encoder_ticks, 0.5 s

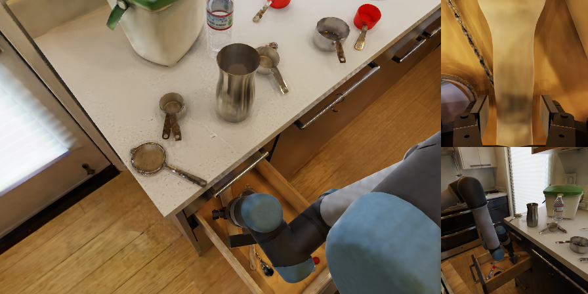R joints -182 -19 101 -191 -89 209, 632 111 -278, 31 0 -95, 49 86 16, 44. Camera 488 268 552, 35 -29 -89, -64 -77 0
-28,1832,3200,-120,1031,4421,44

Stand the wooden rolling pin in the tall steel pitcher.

-28,1832,3200,-120,1031,4421,4
